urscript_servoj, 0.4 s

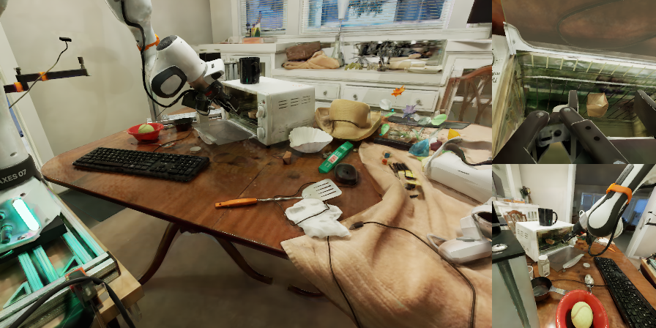R joints 6 33 7 -125 37 205 -23, 691 39 120, 67 -7 -73, 11 99 1, 60. Camera 2 -665 378, 65 61 -45, 67 -74 -4
servoj([0.0989, 0.5735, 0.1228, -2.1734, 0.6371, 3.5825, -0.3969])
rq_move(82)

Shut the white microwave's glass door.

servoj([0.1595, 0.4172, 0.0839, -2.3989, 0.6884, 3.5563, -0.3610])
rq_move(198)
